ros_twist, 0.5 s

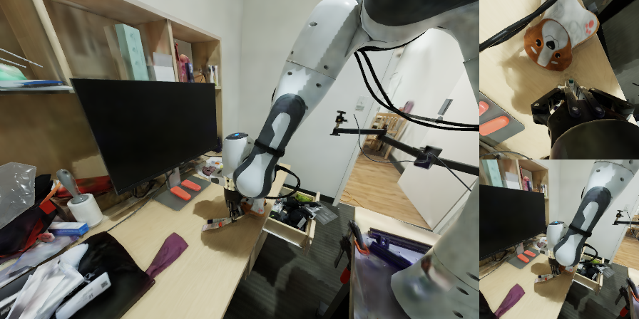R 529 17 33, 1 -1 -100, -88 47 -1, 15. Camera 268 378 520, 49 -74 -45, -82 -57 4

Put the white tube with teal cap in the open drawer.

twist: {linear: {x: -0.001, y: 0.000, z: 0.001}, angular: {x: 0.00, y: 0.00, z: 0.00}}
gripper: {position: 0.000}
